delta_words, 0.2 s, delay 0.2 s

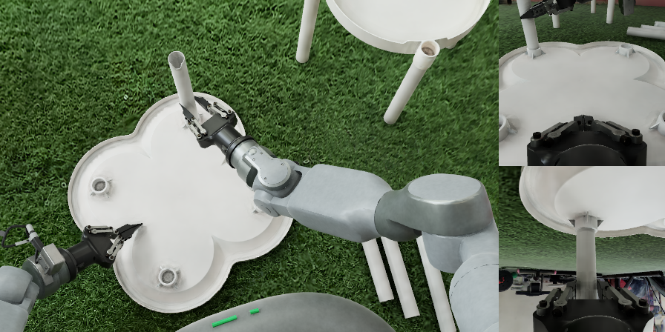R -126 1131 509, -61 33 72, -76 2 -65, 28. L -230 1226 271, 66 53 54, 63 1 -78, 0. Camera 1248, 0 95 31, 100 0 0

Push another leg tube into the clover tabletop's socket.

R down 3 near 1 tipaway 0 close 28 L right 0 tipaway 0
